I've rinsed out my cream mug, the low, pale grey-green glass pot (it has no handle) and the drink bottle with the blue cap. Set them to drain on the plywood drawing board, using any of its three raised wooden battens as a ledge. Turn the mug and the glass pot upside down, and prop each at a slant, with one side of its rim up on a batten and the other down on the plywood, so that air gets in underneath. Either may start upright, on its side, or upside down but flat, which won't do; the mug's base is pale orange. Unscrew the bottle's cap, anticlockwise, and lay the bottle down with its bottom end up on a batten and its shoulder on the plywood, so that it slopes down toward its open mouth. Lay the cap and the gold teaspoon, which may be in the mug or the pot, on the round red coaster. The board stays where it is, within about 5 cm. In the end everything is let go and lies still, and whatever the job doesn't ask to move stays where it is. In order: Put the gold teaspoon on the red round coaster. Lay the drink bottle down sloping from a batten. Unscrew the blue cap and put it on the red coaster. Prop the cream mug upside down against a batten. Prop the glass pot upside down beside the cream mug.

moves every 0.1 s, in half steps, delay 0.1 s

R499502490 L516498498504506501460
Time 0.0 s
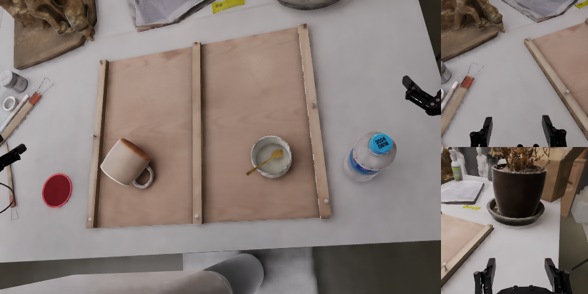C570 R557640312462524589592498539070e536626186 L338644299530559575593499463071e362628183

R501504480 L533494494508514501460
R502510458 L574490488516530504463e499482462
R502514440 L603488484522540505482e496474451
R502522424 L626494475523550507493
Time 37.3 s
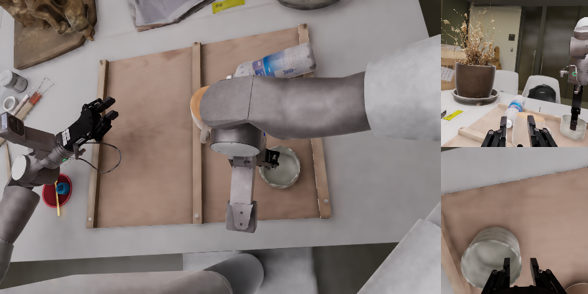C570 R482665279499600497401499516028e553560271 L411634310589474537535487407028e343621210

R500522498
R500512500500500500472
R500506500500500500472
R500502500500500500483
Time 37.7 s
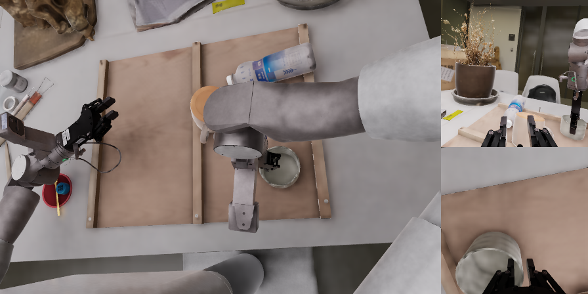C570 R482668279499600497401499516003e552562271 L411634310589474537535487407028e343621210

hold
hold
hold
R498492500 L506508503496496501540
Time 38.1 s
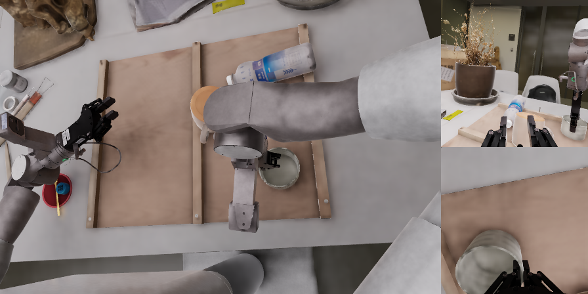C570 R482668279499600497401499516003e552562271 L411634310589474537535487407028e343621209

R498484502 L509516507492492503540
R494458513506498501498 L518524504489492507530
R491438523512498502498 L522528505487490508511
R478422547524498503498 L522524505487490506500
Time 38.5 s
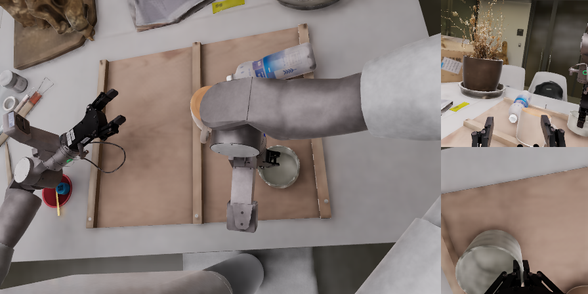C570 R482663280499600498401500516003e553560271 L413638312587479544541482411068e343621208

R467416568532498504498 L520522501489492505500
R452416584541496510498 L512512498
R441418591547494512498e479454505 L507504495
R428426585546496516498e472462512
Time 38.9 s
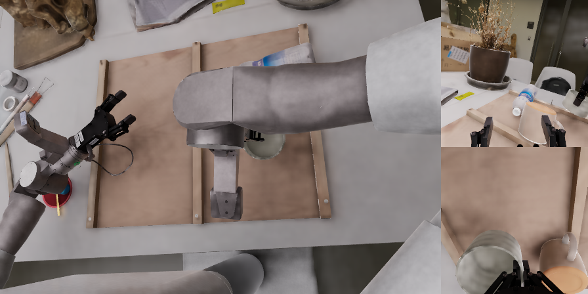C570 R475648294495598521401492514003e552553270 L415641313585484550546479414069e343621206

R422430584548496517498
R411440575547496522498
R404446568547494528498
R400460553546496532498
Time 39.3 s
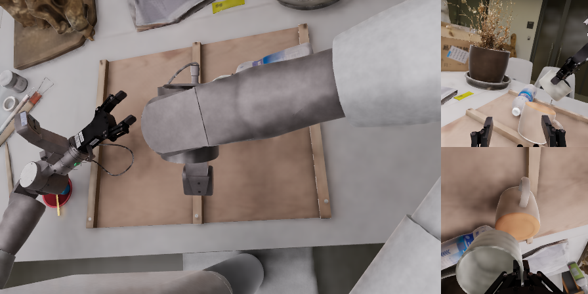C570 R459634311481583553404474506003e546549274 L416641313585485550546478414069e343621205

R401470543544498534498
R406488526540498536498e446562539
R411498520539498540498e442580539
R423518504533498539498
